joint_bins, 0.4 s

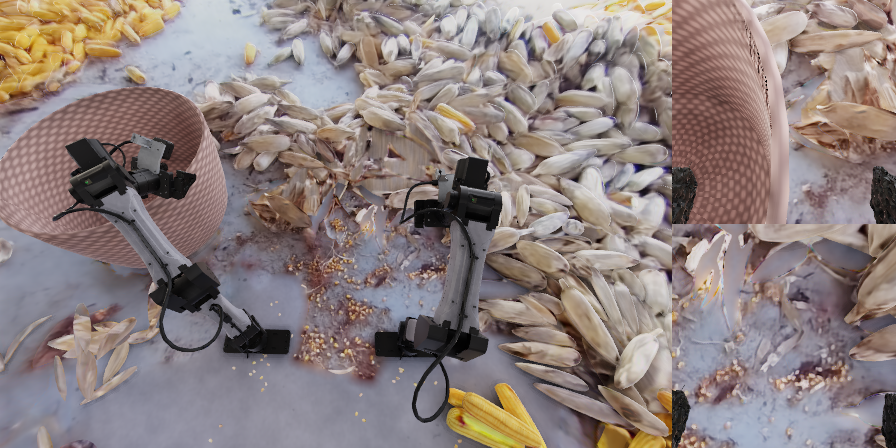R joints -13 77 100 -85 -6 -13, 273 -274 308, 46 0 -89, 1 -100 1, 94. L joints 42 101 131 -84 42 49, 349 395 388, 76 -21 -61, -32 -94 -8, 85. Camera -130 -38 954, 50 3 -86, 2 -100 -2

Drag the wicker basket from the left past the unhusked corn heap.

128 128 128 128 128 128 255 113 146 135 134 109 119 228
